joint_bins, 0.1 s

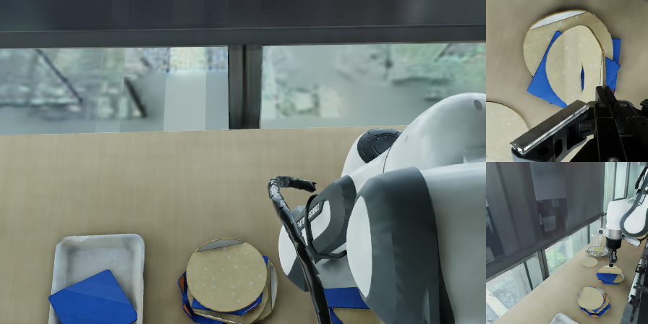R joints 1 29 1 -136 -1 167 -24, 493 21 109, 1 0 -100, -46 89 0, 3. Camera -10 190 1211, 53 0 -85, -1 -100 0

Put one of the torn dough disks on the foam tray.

128 128 128 128 128 128 128 9
